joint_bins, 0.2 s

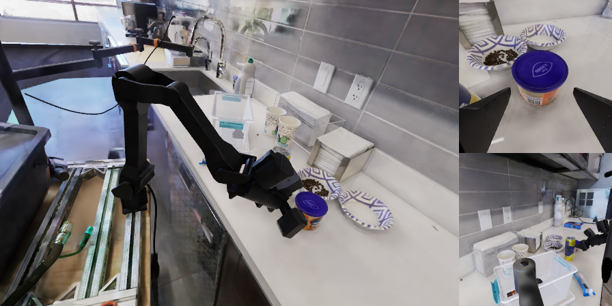R joints -37 97 48 14 -25 -15, 396 -209 59, 84 -12 -52, -15 -99 -1, 86. Camera 30 -504 494, 37 74 -57, 92 -37 12

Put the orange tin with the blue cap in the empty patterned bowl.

131 137 134 131 129 129 255
